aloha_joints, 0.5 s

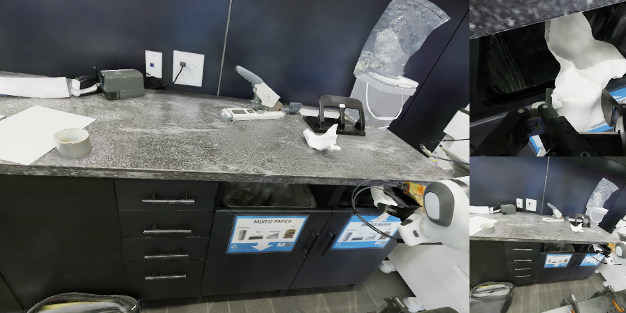R joints -33 52 -7 -108 145 137 25, 556 -399 -111, 81 -20 -55, -30 -95 -9, 51. Camera 49 369 436, 80 -24 -55, -17 -97 17
[-0.584, 0.905, -0.124, -1.884, 2.526, 2.395, 0.440, 0.58]

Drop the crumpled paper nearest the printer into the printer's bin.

[-0.577, 1.147, -0.111, -1.568, 2.458, 2.214, 0.390, 0.25]
